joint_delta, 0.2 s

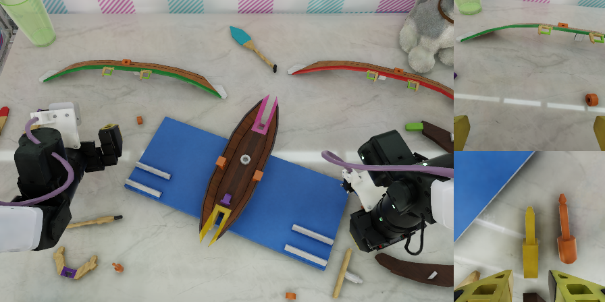R joints 20 84 40 -46 0 -3, 203 -235 26, 1 0 -100, 39 -92 1, 26. L joints -5 91 22 43 -8 -7, 384 295 76, 89 6 -45, 9 -100 4, 93. Camera 12 2 714, 46 3 -89, 1 -100 -2

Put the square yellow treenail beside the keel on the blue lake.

R499509475532498498501
